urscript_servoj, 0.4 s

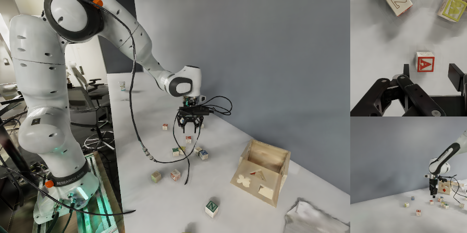R joints -4 13 -4 -124 1 137 -62, 550 -77 81, -3 3 -100, -80 60 4, 58. Camera 99 -579 513, 52 73 -45, 80 -59 -4
servoj([-0.0734, 0.2333, -0.0730, -2.1674, 0.0251, 2.3826, -1.0780])
rq_move(86)

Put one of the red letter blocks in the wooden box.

servoj([-0.0468, 0.2272, -0.0743, -2.1881, -0.0135, 2.4210, -1.0068])
rq_move(85)
